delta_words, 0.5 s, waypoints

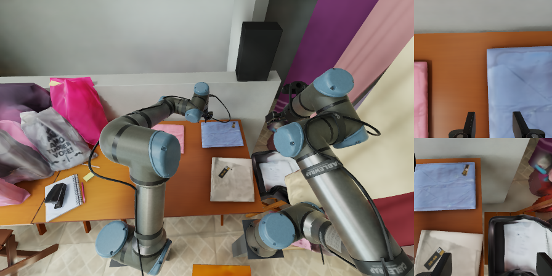R 309 510 487, -2 90 43, 100 1 3, 88. L -31 772 756, -1 96 26, 100 0 5, 42. Camera 919, 0 78 62, 100 0 0

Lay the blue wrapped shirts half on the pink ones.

R open 1 L right 4 down 118 near 3 tipnear 15 ccw 2 tipright 1 open 1
